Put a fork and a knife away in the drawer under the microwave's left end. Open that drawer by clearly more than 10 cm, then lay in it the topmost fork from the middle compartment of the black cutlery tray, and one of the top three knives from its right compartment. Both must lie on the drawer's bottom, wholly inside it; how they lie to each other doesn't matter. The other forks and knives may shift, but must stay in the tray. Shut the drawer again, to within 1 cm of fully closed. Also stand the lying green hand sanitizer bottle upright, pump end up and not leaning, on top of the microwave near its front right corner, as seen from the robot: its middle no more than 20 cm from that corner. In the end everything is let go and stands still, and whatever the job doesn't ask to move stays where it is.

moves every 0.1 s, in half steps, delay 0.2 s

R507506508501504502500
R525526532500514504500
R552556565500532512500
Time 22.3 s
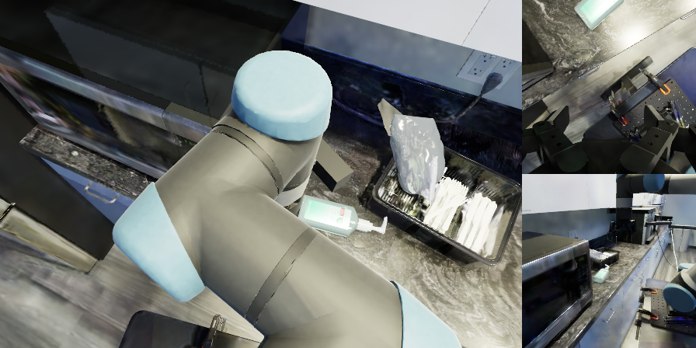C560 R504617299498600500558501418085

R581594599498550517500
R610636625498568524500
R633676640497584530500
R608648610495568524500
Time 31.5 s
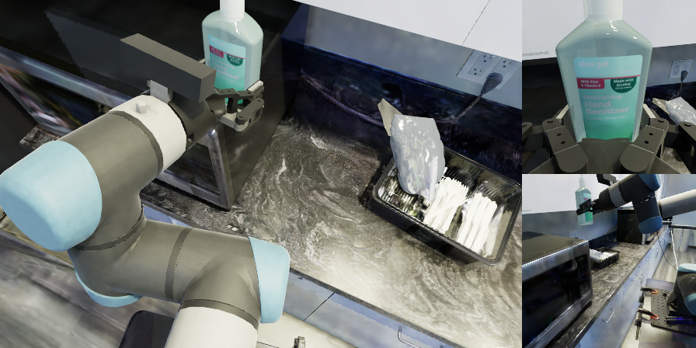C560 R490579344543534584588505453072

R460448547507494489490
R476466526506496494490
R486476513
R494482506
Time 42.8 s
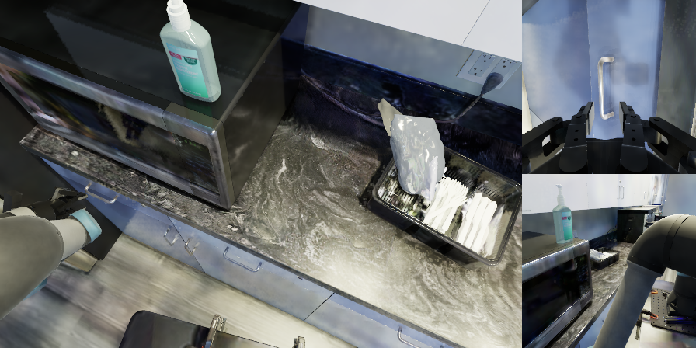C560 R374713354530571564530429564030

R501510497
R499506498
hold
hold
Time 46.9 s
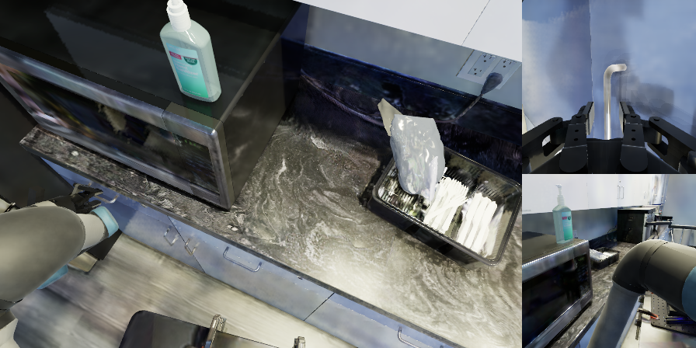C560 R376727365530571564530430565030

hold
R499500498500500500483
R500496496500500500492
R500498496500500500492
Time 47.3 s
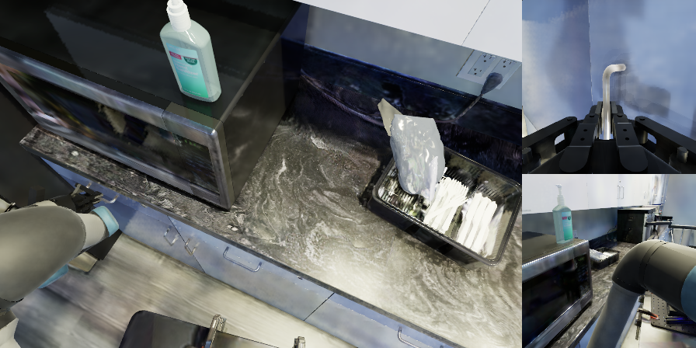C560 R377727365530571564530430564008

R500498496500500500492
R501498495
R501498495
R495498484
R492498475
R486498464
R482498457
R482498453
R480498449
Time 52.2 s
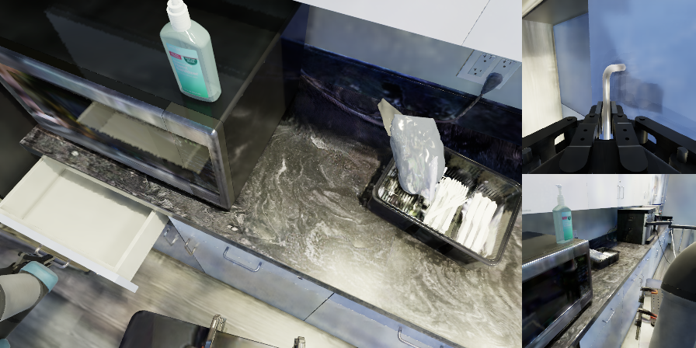C560 R354727316530571564530429564008

R497496490500500500516
R496496493500500500516
R494486485500500500508
R490476478
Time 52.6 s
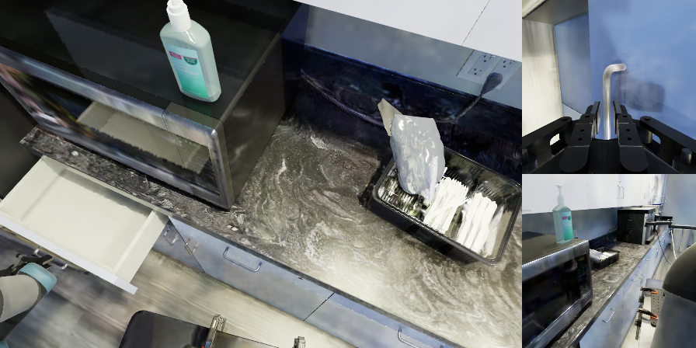C560 R354728315530571564530429564020

R505444460498502504500
R522414446494504506500
R562396448490510511500
R597388455487514514500
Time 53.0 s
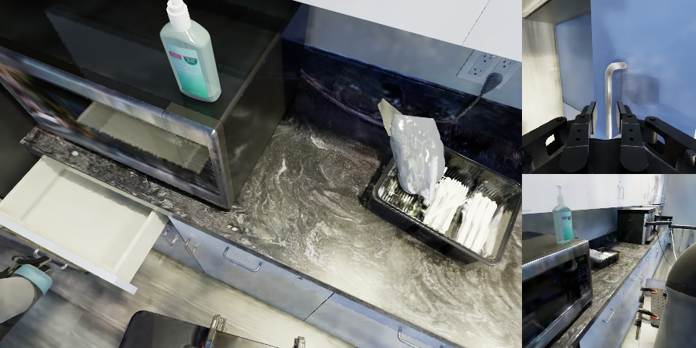C560 R353725313531571563530430564024

R628388465484516516500
R646388473482518517500
R616416481486514515500
R620416483486516515500
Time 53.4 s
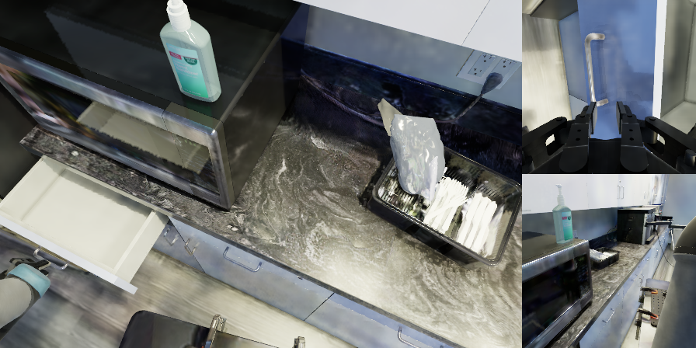C560 R363712307530576558537435566024

R624414483484516516500
R638406482482518517500
R650400479481518518500
R618422484485514514500
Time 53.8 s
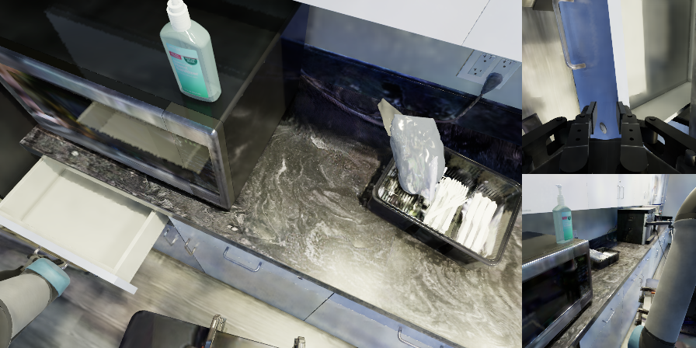C560 R378702305529581551545442568024

R622420482485516514500
R626418482484516516500
R638408479482518517500
R651402477479520519500
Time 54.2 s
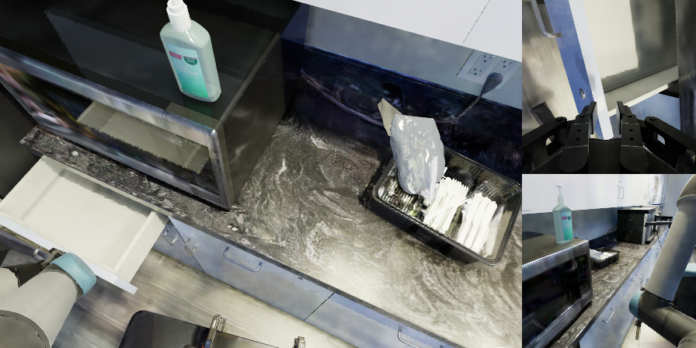C560 R394691303526586543554450568024

R618424480484516516500
R621422480484516516500
R624420478482518517500
R637410478481520518500
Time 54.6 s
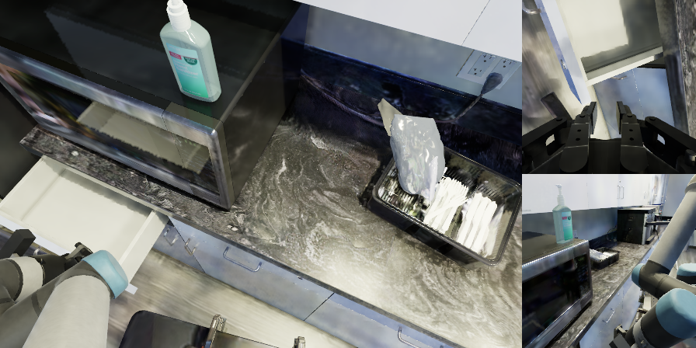C560 R410681300523591534562459567024

R650404475479520519500
R617424478484516516500
R620422479484516516500
R623420477484518516500
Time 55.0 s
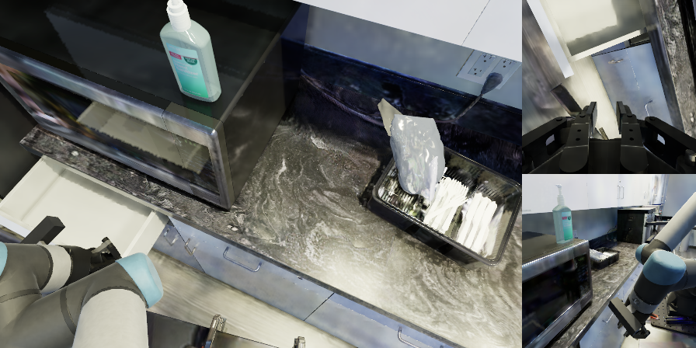C560 R426670298518595525570469565024

R636412476481520518500
R649404473479520519500
R615424479484516516500
R618420480484516516500
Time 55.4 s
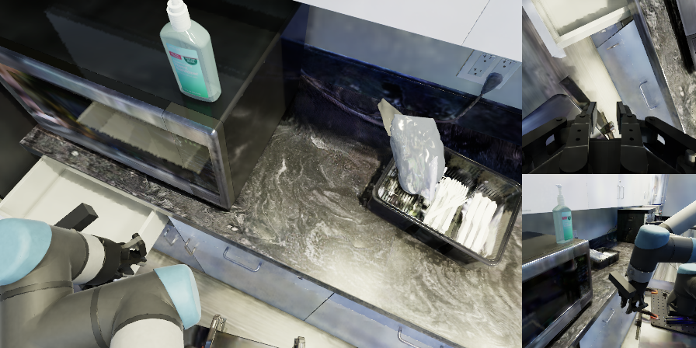C560 R441661296513598516576479561024

R622416479484518516500
R636408479482520517500
R646400477479520519500
R614420482484516516500
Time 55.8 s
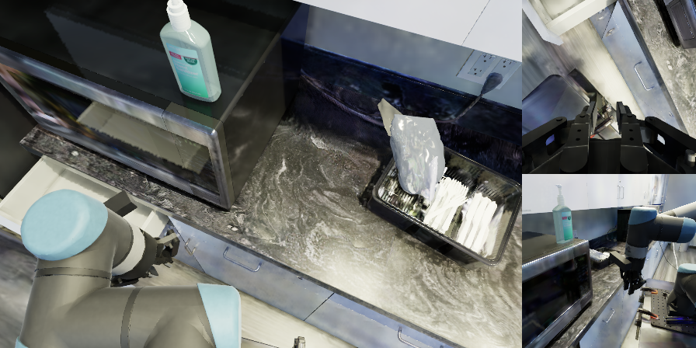C560 R456651293507599508582489556024

R580444486490510511500
R546466492495506507500
R523482496
R512490500
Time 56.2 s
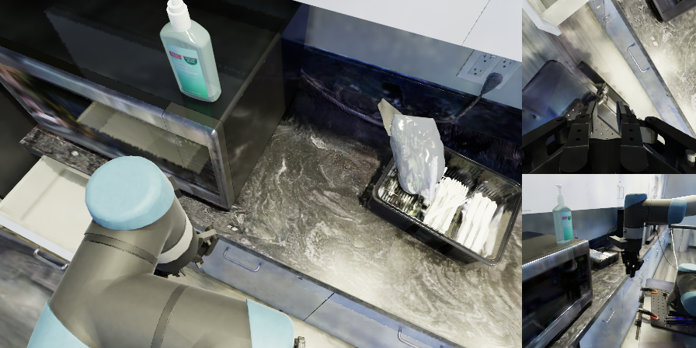C560 R470641291501600500586499551024

R505494501
R504496502
hold
hold
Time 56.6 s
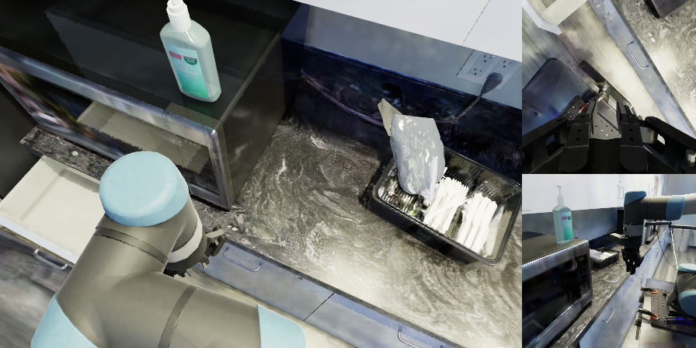C560 R472640290500600499587501550024

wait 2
R505500509502504499500
R528498532502518499500
R566496566503538498500
R616498604505562497500
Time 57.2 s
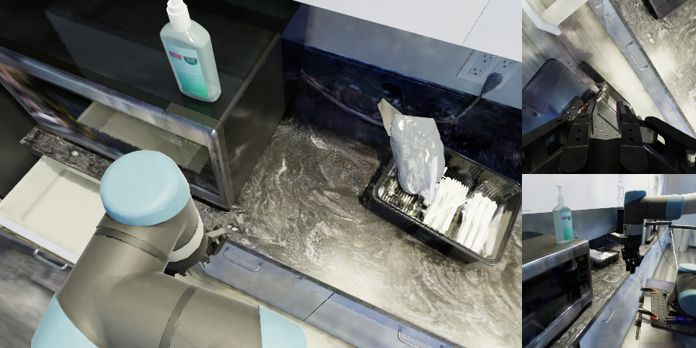C560 R473639291500600500587500550024

R671502639507586496500
R730512660508608498500
R693514628506590499500
R736526626508602498500
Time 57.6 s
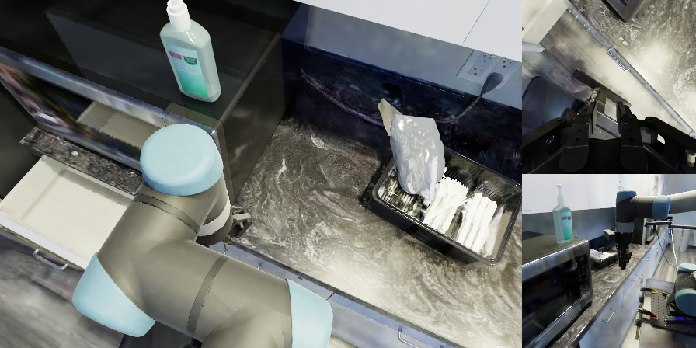C560 R484639302501600502596498529024

R776542616510612497500
R730538588508590498500
R773556579508602498500
R705546549506574499500
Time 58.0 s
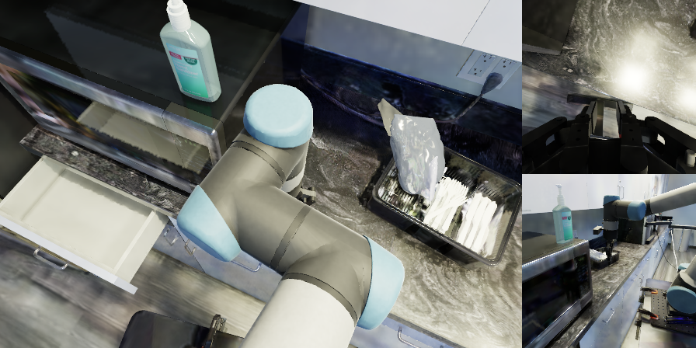C560 R512641318503600505599497487024

R745562540508588498500
R778578523508596498500
R728568513506580499500
R745580496508584498500
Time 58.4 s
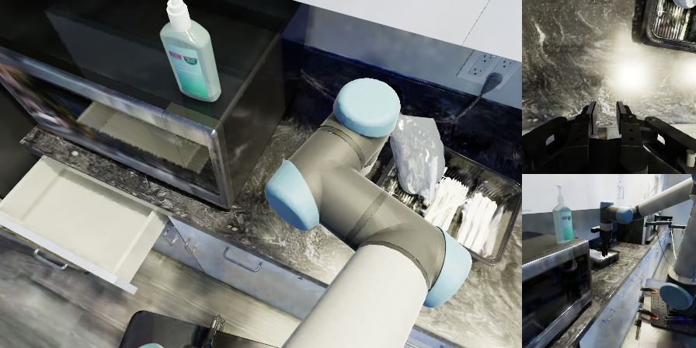C560 R541647326507600506587497452024

R736584480508580498500
R721582470508576498500
R681570469506562499500
R624550474503542498500
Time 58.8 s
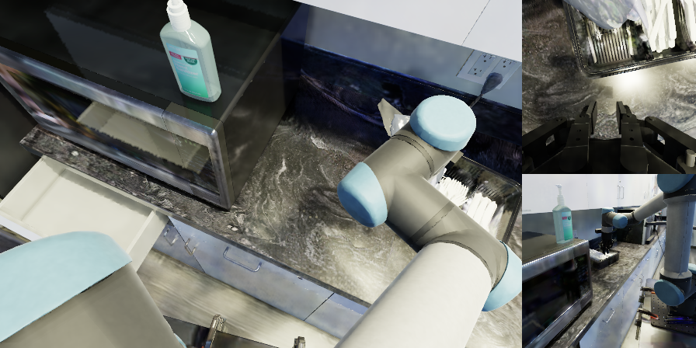C560 R570656327510599507565499424024

R573534483502524499500
R538520489500512500500
R518512494500506500500
R510508497
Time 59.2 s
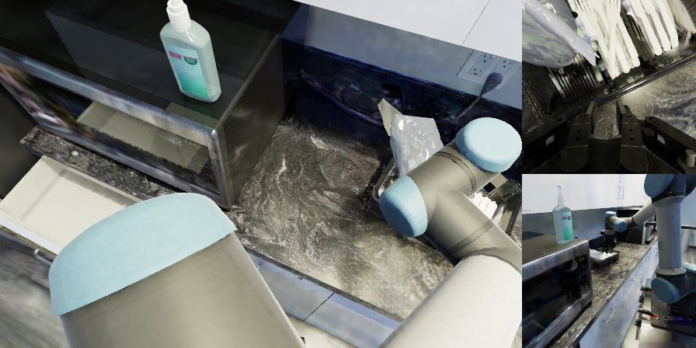C560 R588662324512599507548500412024

R505506497
R503506498
R502504499
hold
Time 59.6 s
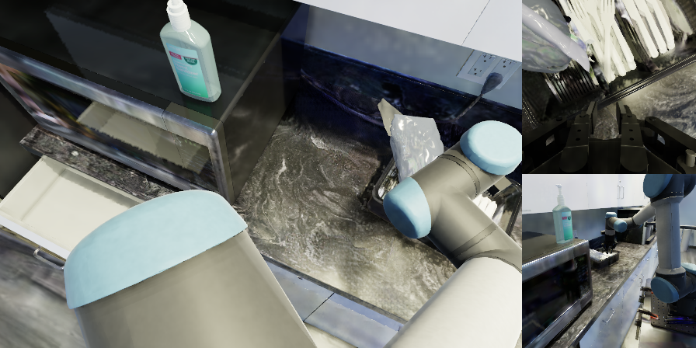C560 R589663324512599507547500412024

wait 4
R521512513498500504500
R568546537492500514500
R611584560486500524500
R621598564486500527500
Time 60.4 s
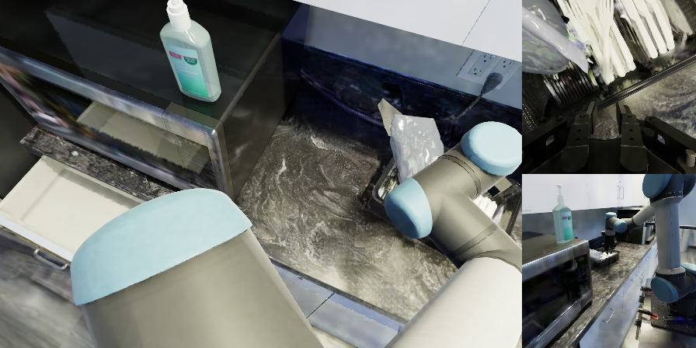C560 R590664324512599506546500411024

R595582548490500522500
R562558531493500516500
R532534516496500509500
R516518507
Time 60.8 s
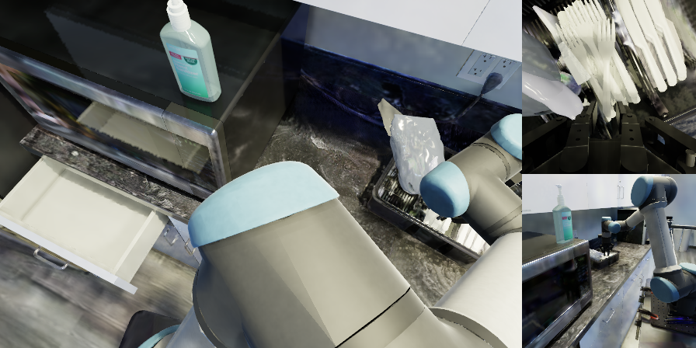C560 R603673331503600501546500411024

R506510503
R503506501
hold
hold
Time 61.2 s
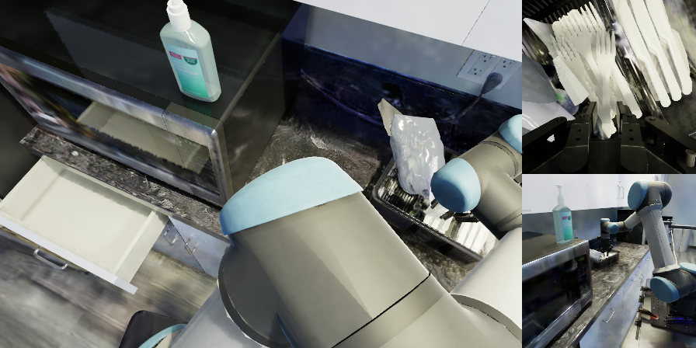C560 R606676332500600500546500411024

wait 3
R497500499
R498502501
R498504501
R498506501
R498508501
R498510501
R498508501
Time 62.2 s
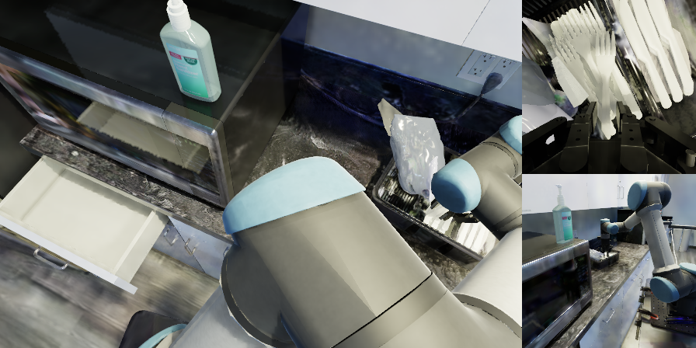C560 R606677332500600500546500411024

R498508501
R498510501
R498510501
R498510501
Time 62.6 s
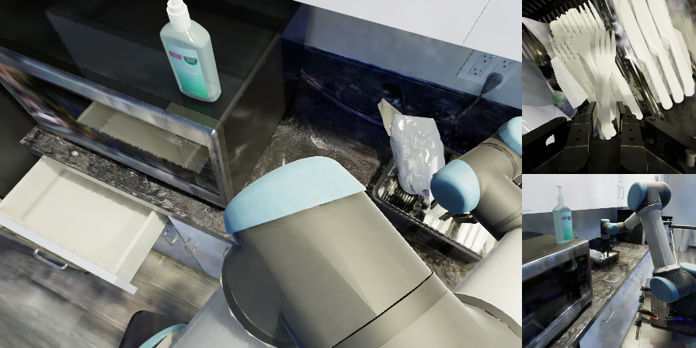C560 R606677332500600500546500411024

R498508501
R498506501
R498506501
hold
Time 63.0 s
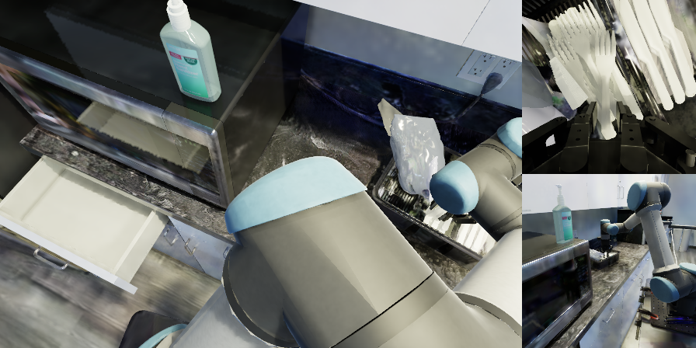C560 R606678332500600500546500411024

hold
hold
hold
R497500499500502500476
R497500499500502500476
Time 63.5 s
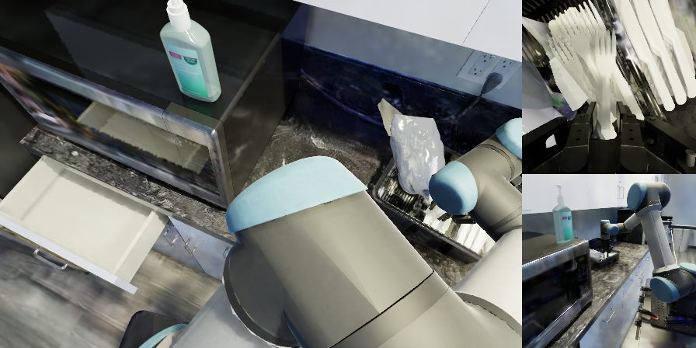C560 R606678332500600500546500411024

R497490499500502500476
R497478499
R500444500498500501487
R502410503500500500486
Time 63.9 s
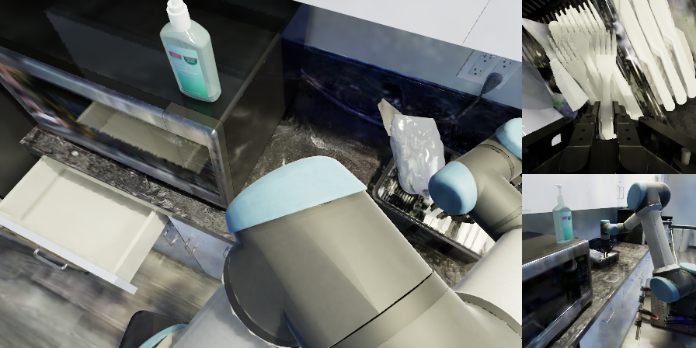C560 R606678332500600500546500411014

R492382486500490500486
R478364466500482500490
R459364438502468499490
R444370412501458497490
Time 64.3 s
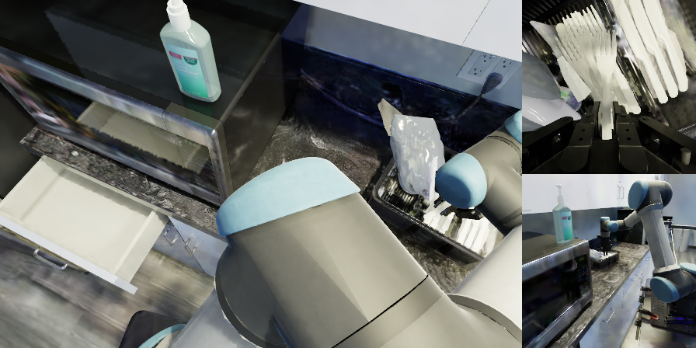C560 R606671332499600500547500412014

R431380394501450497490
R425386384501446497490
R419390378502444499490
R438416406500456500490
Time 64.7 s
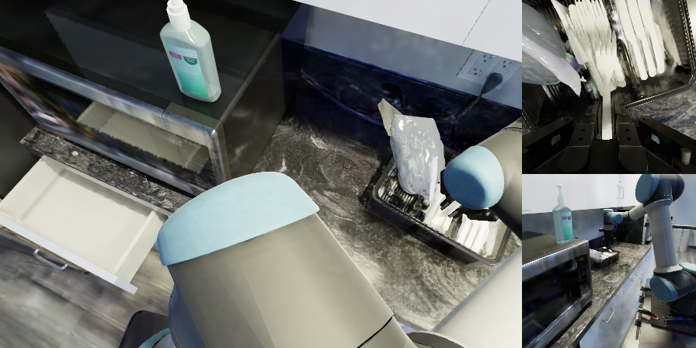C560 R600657323499600500560500420014

R437418405500456500490
R436418403500456500490
R429410394500450500490
R422404383502446499490
